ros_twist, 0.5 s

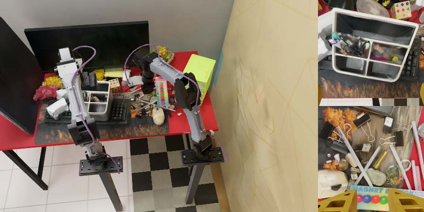R 346 4 134, 7 16 -98, 99 13 10, 26. L 276 293 304, 46 -1 -89, 1 -100 2, 93. Camera -558 24 1265, 57 -6 -82, -10 -99 0

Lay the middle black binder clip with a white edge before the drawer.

right_twist: {linear: {x: 0.014, y: 0.078, z: -0.061}, angular: {x: -0.09, y: 0.07, z: 0.43}}
right_gripper: {position: 0.025}
left_twist: {linear: {x: 0.000, y: 0.000, z: 0.000}, angular: {x: 0.00, y: 0.00, z: 0.00}}
left_gripper: {position: 0.093}
